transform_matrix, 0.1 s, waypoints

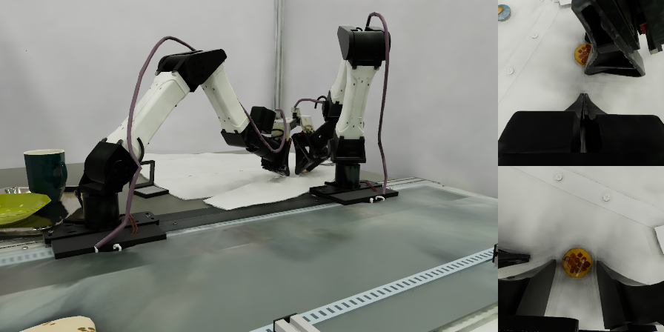R 241 -350 22, 71 25 -65, 33 -94 -1, 60. L 222 -272 21, 33 -86 -38, -93 -36 0, 0. Camera -767 438 273, 85 -50 -19, -50 -86 1
right matrix: 0.617 0.331 0.714 0.241 0.211 -0.944 0.255 -0.350 0.758 -0.007 -0.652 0.022; gripper: 0.060
left matrix: 0.138 -0.933 0.333 0.222 -0.351 -0.360 -0.864 -0.272 0.926 0.002 -0.377 0.021; gripper: 0.000

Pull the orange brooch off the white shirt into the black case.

right matrix: 0.620 0.333 0.711 0.242 0.213 -0.943 0.256 -0.350 0.755 -0.007 -0.655 0.023; gripper: 0.030
left matrix: 0.147 -0.929 0.339 0.221 -0.369 -0.370 -0.853 -0.269 0.918 0.001 -0.397 0.015
